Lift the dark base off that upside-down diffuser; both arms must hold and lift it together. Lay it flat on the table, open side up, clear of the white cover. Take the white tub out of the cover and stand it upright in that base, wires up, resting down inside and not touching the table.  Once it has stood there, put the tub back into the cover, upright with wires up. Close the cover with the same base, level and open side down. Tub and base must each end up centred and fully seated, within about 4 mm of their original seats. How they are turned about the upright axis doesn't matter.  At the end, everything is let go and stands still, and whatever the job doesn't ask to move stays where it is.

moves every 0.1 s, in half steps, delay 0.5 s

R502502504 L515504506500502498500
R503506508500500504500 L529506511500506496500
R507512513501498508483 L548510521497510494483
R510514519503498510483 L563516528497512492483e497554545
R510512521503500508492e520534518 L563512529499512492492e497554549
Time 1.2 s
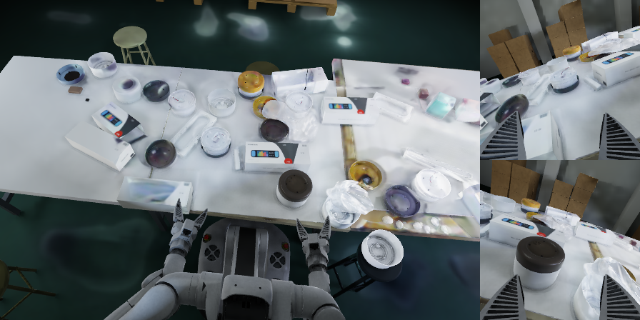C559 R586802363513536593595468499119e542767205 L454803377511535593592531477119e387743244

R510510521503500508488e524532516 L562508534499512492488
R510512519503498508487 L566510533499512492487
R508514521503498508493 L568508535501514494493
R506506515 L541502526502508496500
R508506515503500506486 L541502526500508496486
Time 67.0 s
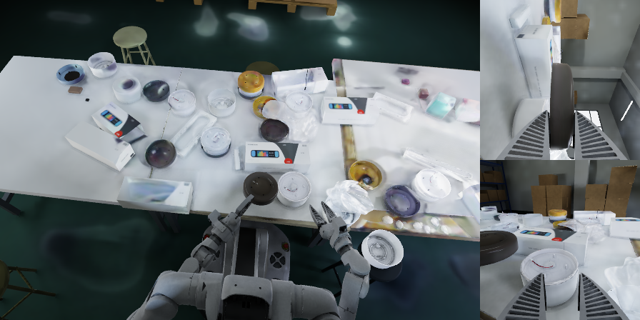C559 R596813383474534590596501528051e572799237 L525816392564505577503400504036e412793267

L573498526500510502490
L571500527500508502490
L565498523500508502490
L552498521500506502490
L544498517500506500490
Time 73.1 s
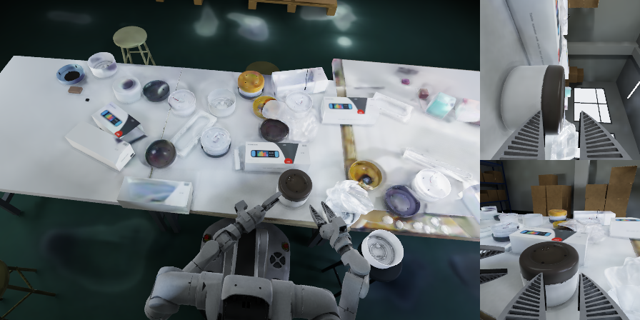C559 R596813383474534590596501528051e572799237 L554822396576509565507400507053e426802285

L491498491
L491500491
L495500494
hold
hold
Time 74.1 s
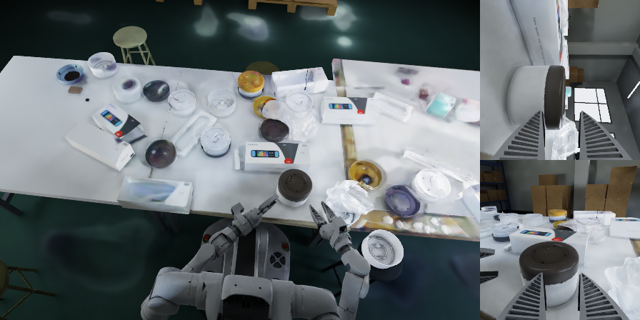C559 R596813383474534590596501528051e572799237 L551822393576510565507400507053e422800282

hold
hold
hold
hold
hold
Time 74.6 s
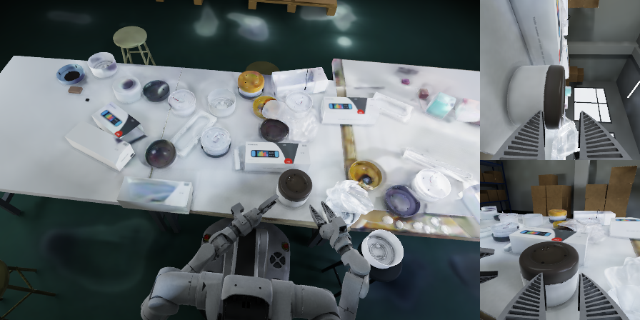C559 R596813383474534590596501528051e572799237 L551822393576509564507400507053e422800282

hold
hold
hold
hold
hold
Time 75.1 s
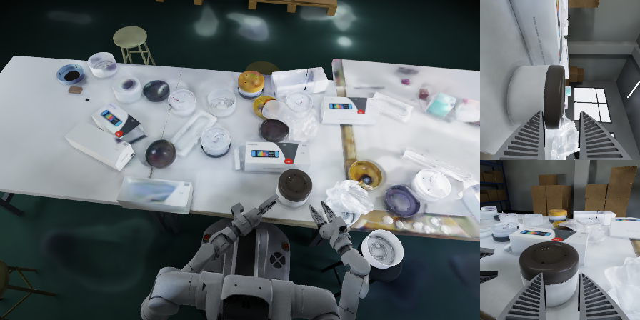C559 R596813383474534590596501528051e572799237 L551822393576509564507400507053e422800282

done
